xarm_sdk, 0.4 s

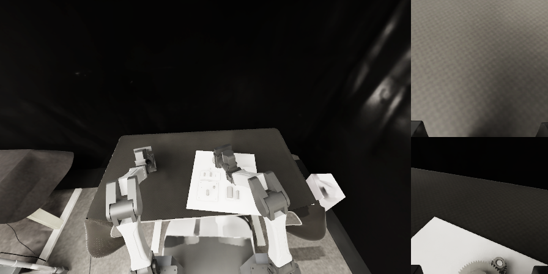R 546 -50 41, 87 32 -37, 34 -94 0, 30. L 511 360 16, 73 16 -67, 21 -98 -1, 35. Camera -58 20 865, 70 0 -72, -2 -100 -2
right.set_servo_cartesian([545.7, -50.2, 40.8, -179.9, -68.3, 20.0])
right.set_gripper_position(342)
left.set_servo_cartesian([511.2, 360.4, 16.1, -179.4, -48.0, 11.8])
left.set_gripper_position(408)

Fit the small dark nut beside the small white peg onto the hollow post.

right.set_servo_cartesian([544.8, -50.9, 39.1, -180.0, -66.2, 20.2])
right.set_gripper_position(0)
left.set_servo_cartesian([511.3, 360.4, 16.3, -179.4, -48.0, 11.8])
left.set_gripper_position(209)
